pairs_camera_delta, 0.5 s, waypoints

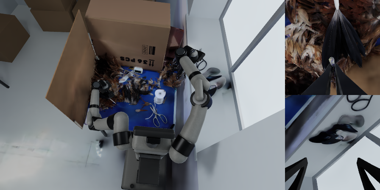R 345 -200 1093, 37 35 86, 68 -74 0, 89. L -329 -47 1444, -20 26 94, -75 58 -32, 7. Camera 1392, 1 -46 -89

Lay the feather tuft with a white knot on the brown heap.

R: position x=+0 y=+0 z=+0 rotation rx=+0.0 ry=+0.0 rz=-0.1 | L: position x=-3 y=+4 z=+7 rotation rx=+0.3 ry=-0.4 rz=-0.7 grip=-6
